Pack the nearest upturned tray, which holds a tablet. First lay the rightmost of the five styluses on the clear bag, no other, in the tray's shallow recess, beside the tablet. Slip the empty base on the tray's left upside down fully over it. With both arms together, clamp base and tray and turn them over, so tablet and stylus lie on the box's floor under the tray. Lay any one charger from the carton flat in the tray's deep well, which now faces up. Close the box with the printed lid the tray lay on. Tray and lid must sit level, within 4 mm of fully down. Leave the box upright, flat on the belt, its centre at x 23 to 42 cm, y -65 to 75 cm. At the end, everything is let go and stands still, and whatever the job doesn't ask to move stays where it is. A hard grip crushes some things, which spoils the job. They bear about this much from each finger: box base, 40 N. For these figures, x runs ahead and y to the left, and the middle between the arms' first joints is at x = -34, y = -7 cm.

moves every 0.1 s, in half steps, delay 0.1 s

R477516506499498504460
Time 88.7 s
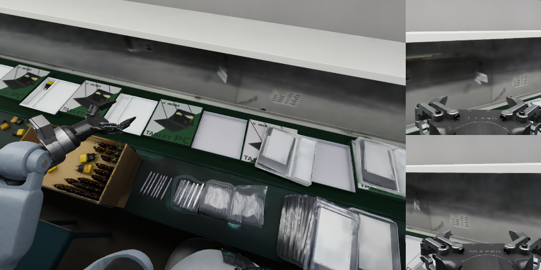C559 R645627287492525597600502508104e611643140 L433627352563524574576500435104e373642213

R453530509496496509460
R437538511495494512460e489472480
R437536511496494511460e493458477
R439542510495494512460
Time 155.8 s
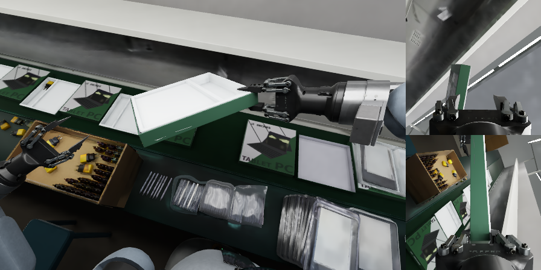C559 R516588325423542548483414548033e631580224 L413603318576483563446429545057e389667204

R492576502486522503490 L465530508469480483500
R494574501487522505490 L469530507471482482500
R496578501488524503490 L469528507473482482500
R494578501490522502490 L469526507473480482500e515474449
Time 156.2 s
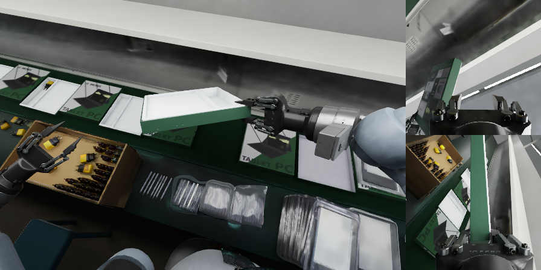C559 R516602328432544558497419558033e633582223 L405609320564489576431448550056e392662192

R494576499491520504490 L469528507475478481500e517472449
R496576499491520504490 L467532510475478483500
R496576501493520504490 L467532508475478483500
R496576499497516503490 L465530506475476483500
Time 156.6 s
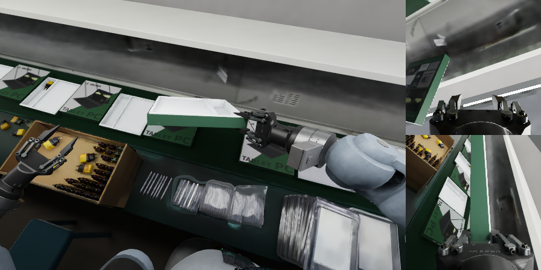C559 R517617330441545566511423563033e633584225 L397616322549495587417467545056e396659183

R493576496496514501490 L465532506477474483500
R492576494498514500490 L465534506478474485500
R493572496500514502490 L465534506478472485500
R494574493502512501490e492504527 L462534505480472486500
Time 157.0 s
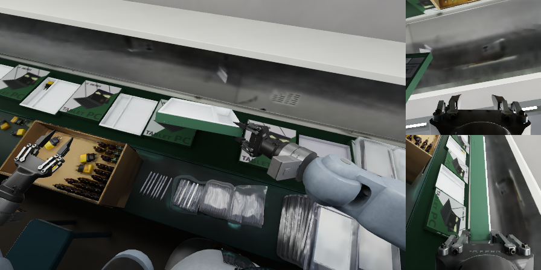C559 R519631332449545574522424561033e633587229 L388623324530505595406485531056e399656177

R494574491504510499490e488498529 L462536505481472488500e512474471
R493570489507506496490 L460538505479470489500e506464472
R496568491509504496490 L462542503477470491500
R496570491509504496490 L460540503480472492500
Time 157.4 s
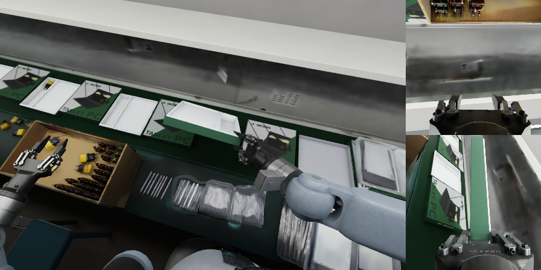C559 R521648333458542581527421555033e631589236 L378632325507519598400497508056e400650172

R495570489511504493490e482504543 L458538504480470492500e491450481
R495568487511502493490e475498549 L458538504480470492500e483432479
R493568487511500493490 L461546501476472495500
R494566491513502495490 L459546501477472497500
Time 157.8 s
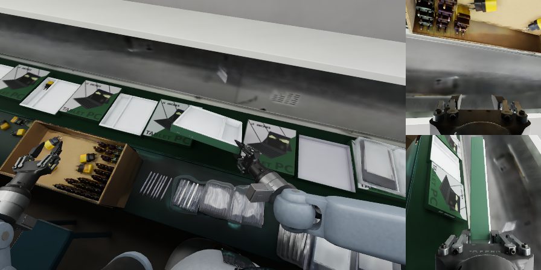C559 R523660333464538585526417549033e628593244 L369639325489532594401502488056e398643171

R494568491511502493490e471528560 L459540501479472497500e467440508
R494568491509502494490e465520562 L460540503478474495500e461418509
R490564492509500496490 L452548499475474498500
R490566494507500496490 L451546499474474496500
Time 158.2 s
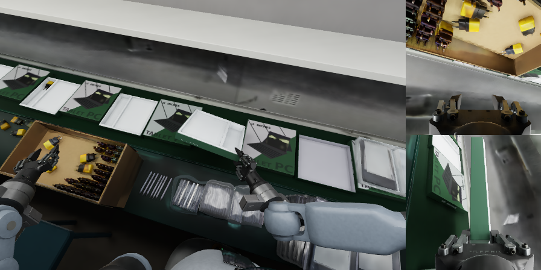C559 R526675332470534589524413542033e623599254 L359648325472547584405502468056e391632174

R490566494507500496490e463542554 L451544499476474493500e453422538
R488564495508500498490e458534555 L449542502478474495500e456404539
R485562495506498499490 L444550497476474495500
R483538496 L446550498477476491500
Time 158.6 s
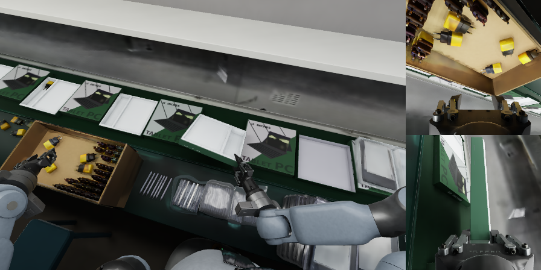C559 R528691332474532591523411538033e617606263 L348659325460563567414500448056e382618184

R481508496 L447546500479476491500e466438557
R477484497505494503490e471472523 L445546501482476492500e470440556
R476484495503494503490e465464527 L444550497482478492500
R476484495502494501490 L450548497486482493500
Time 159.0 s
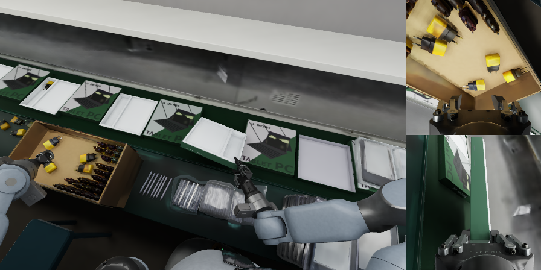C559 R526691332472532591523410538033e614607266 L339669325456573552423499436056e376611194

R489492496 L458542498490486494500
R495498497 L469536499492488494500
Re470472521 L479518499495492497500
Re466468522 L484516500
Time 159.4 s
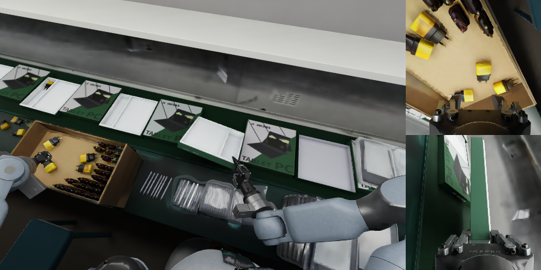C559 R525691332472532591524411538033e612605267 L334674325455577546428498431056e373611200

R496496501 L485518499498498499500e496512507
L487520499e496514509
L490514502500498498500
Re480484513 L490514500
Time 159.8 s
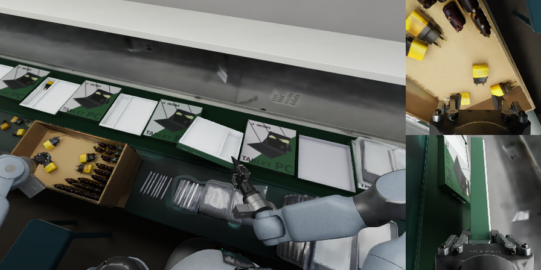C559 R525690331472531591523410538033e609602269 L331678325455578544429498430056e373612201

Re480482513 L490512502498498500500
L490512502
L492512502500498498500
L494508499
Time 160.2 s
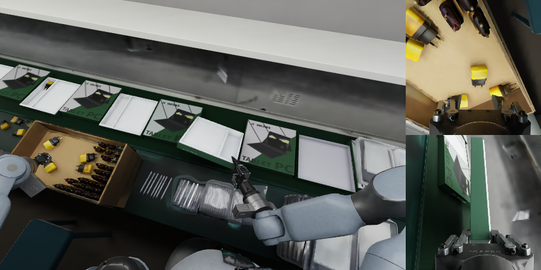C559 R525690332471531591523410538033e608601270 L330680325455578543429498429056e372612202

hold
hold
hold
hold
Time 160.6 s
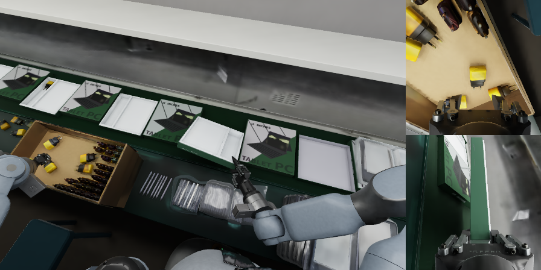C559 R525690332472531591523410538033e607601270 L329680325455578543430498429056e372612205

hold
R506512501502496501490 L502520500487496497500
R513524501502494501490 L503542497473494492500
R519534502500496502490 L499550502475496491500
R519536502499496502490 L484550500482494492500
R513536503 L478552503489496496500
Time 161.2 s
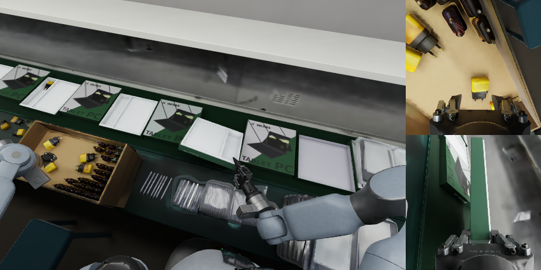C559 R527695332467529590523410538033e608603270 L330690325459587529432492427056e369612213

R511538504 L474550510e494516528
R518528500e522526487 L477540506e496518517
R526516496e528514479 L483530506
R534508498 L489518505
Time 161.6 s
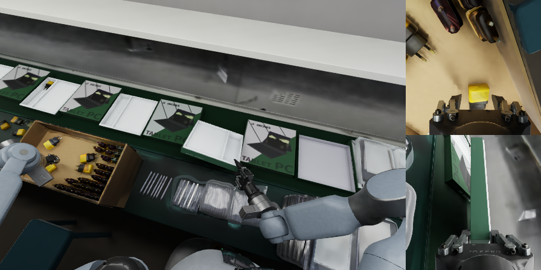C559 R530700332466529590523410538033e610606269 L326698328459587527432491427056e368614219

R535506500 L492514502
R528504512 L494506501
R521504526 L496504501
R513504548 L500504498498500500469
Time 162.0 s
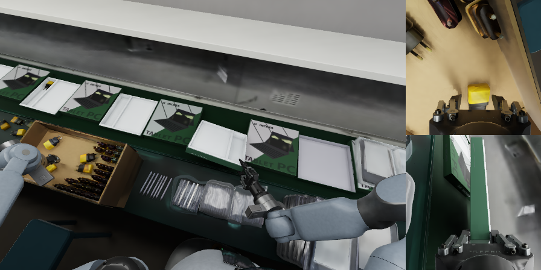C559 R535701335466530589523411538033e612604267 L325699328459587527432491427052e368614220

R509504566500498498490 L500504498498500500469
R510504576501498496490 L499504496498500500477
R510504578501498494490e495498503 L499504496500500500485
R510502549e502502500 L499504496500500500485
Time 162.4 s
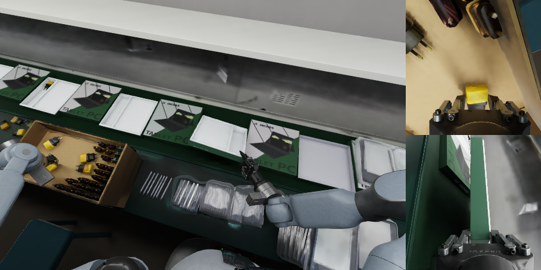C559 R537702347466531589520410539033e610603268 L325699328459587527432491427040e368614220

R511508538499498496490 L501504496498500499485
R511520538496496493490 L501504496
R511524537497496488490 L504494493
R509520529499496488490 L510482489
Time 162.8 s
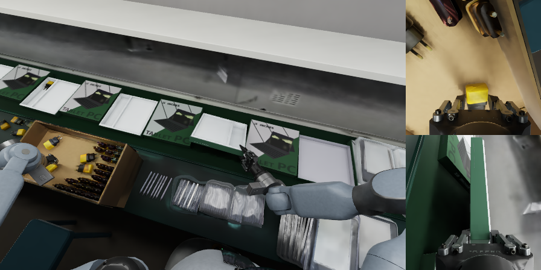C559 R539705355465534588515410541033e609603270 L325699328459587527432491427040e368614219

R499532504500494490507 L514460490503500503490
R497542488502496489500 L519444493507502504490
R497554478499496488514 L521438495509504504490
R496564474492496485500e496532507 L518436498509504504490
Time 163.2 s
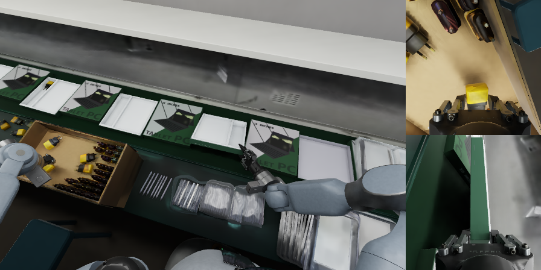C559 R538710355464534587507408539036e606605272 L328690325458586529432491427040e369614214

R501564477490496484496e499528504 L515436501512502505490
R503558479490498486491 L515436501514502507490
R503558479489498486491 L513436501514504507490
R500558475487498487494 L511436504514506507490
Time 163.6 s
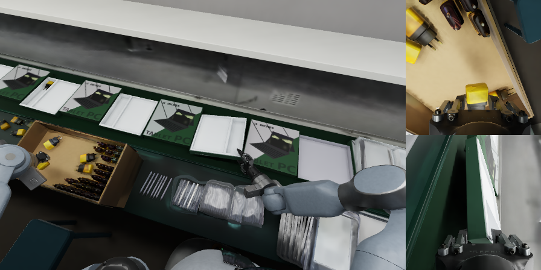C559 R537719352466541585497409542041e605609273 L330678325455581537431494428040e371614207

R505552478487500487495e500514500 L509434504516506506490
R507548476487500489495e505514497 L509434504518504506490e514488462
R509540477488500493495 L505458503511502504490e509482477
R509540477488500493505 L502484500
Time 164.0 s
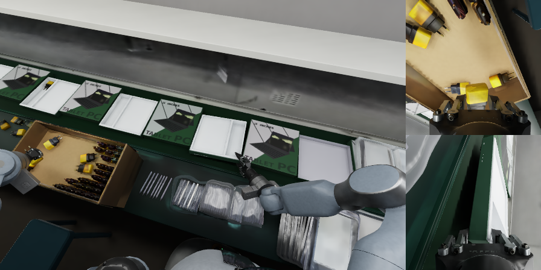C559 R537724351467547582491412546041e604610274 L331667325453576546429499429040e373614201

R509536479490500492500
R508528484492500494500
R510520481493502496514e513506493
R512514481493502497511e518504488
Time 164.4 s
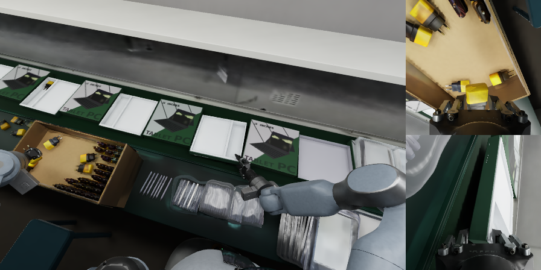C559 R537726349468550581488413548043e604610274 L331667326453576546429499429040e373613201

R512508474494502499508
R513508470
R516506463
R518508463
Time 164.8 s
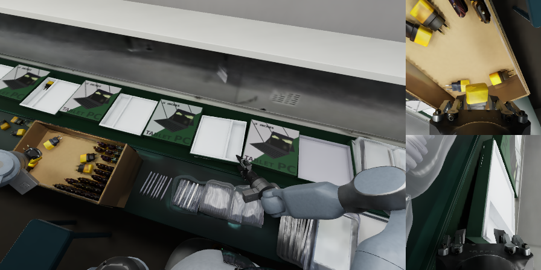C559 R538725346468550581489414549052e606610272 L331667326453576546429499429040e373613201

R513510468
R512508474
R511504477
R513504478
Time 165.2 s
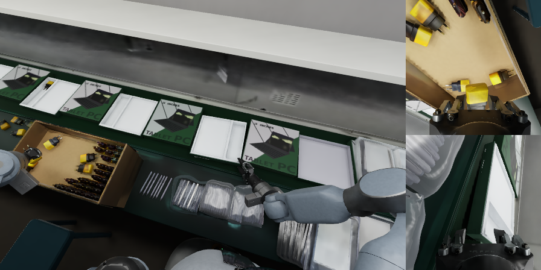C559 R539724342468550581489414549052e608608271 L331667325453576546429499429040e373613201

R513506478
R514510474
R512510474
R509512479e493492506
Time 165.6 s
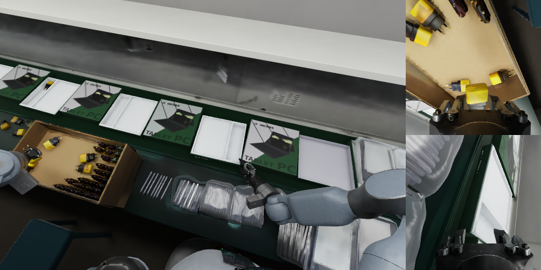C559 R540722340468550581489413549052e609607270 L331667325453576546429499429040e373613201

R508516484e489494507
R505518486
R507518486
R507518486
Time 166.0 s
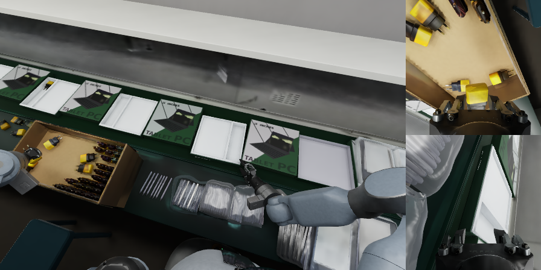C559 R541721340468550581489413549052e608605270 L331667325453576546429499429040e373613201

R507518486
R504514491
R503508493
R501504496
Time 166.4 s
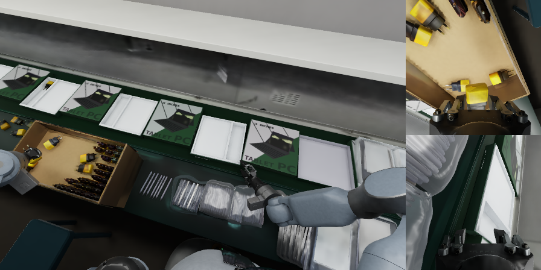C559 R541723338469551580488414550052e608606270 L331667325453576546429499429040e373613201

R501504498
hold
hold
hold
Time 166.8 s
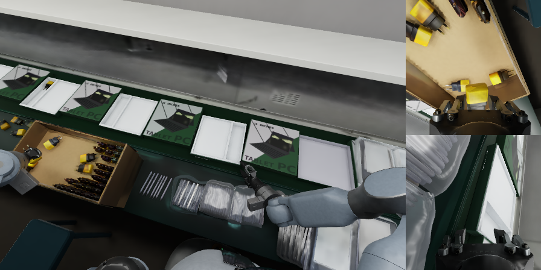C559 R541724338469552580488415551052e609604269 L331667325453576546429499429040e373613200

hold
R513478495499506504500 L530498505500506500490
R524458490494512510500 L560494510498512500490
R526448488493512512500 L571492514498514500490
R524458496493514514500 L571492514498514500490
R529474501491518514500 L575492513498514500490
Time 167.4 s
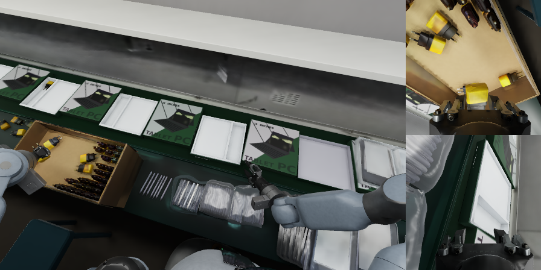C559 R547716336473554580499417556052e614600264 L343665327456576548424498435040e373612200

R528480506491518514500 L573492513498514500490
R527482510494518516540 L574494515498514500490
R528486512494518516540 L575494515498514500490
R528490512494518516540 L574494515498514500490
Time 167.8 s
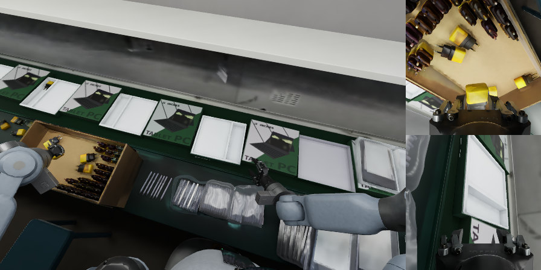C559 R553714337477557579516422560081e619598259 L358664330461577551419497442040e372612202

R528488514494518516523 L571494514498514500490
R532490515494518516511 L573496513498514500490
R531488517493518514500 L573496513498514500490
R533488517493520514500 L573498513498516500490
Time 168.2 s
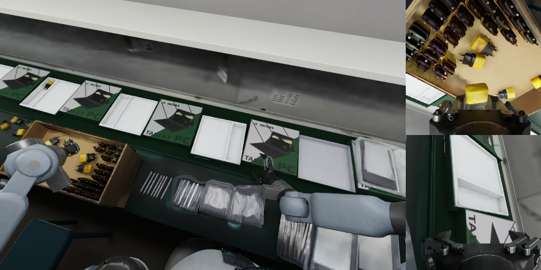C559 R559714339482559578532428562103e623598254 L371663332465577553414496449040e371611206

R531486517494520516500 L574498515498516500490
R532488515494518516500 L571498514496514501490
R533486517495518515500 L573498513498514500490
R535486518495520515500 L573500513498514500490
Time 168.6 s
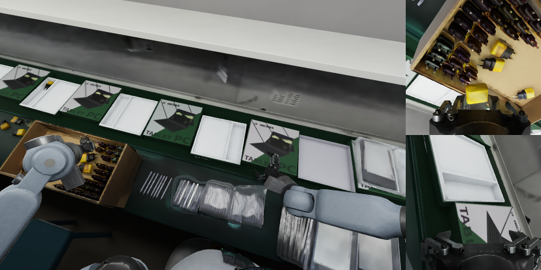C559 R565712342485562577548436560103e626598250 L385663335470578555409495458040e370611212

R535488516495520515500 L571502512498514500490
R535486516493520514500 L571502514498516500490
R537486516493520514500 L573504513498516500490
R535484518495518514500e518506471 L571504514498514500490e492514551
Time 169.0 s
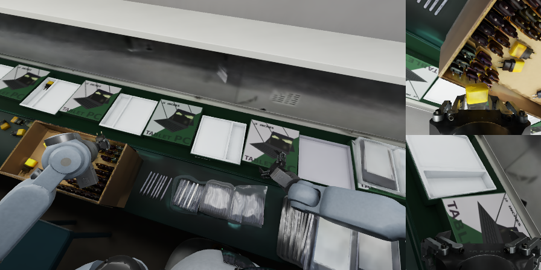C559 R571710344489565575562445556103e629598245 L400663337476579556406494467040e368612220

R537486516495518515500e518508471 L571506514498514500490e494516555
R539488516494520516500 L574506517498516500490
R539488516495520514500 L571508514498516500490
R539484517495520514500 L569510514499516502490
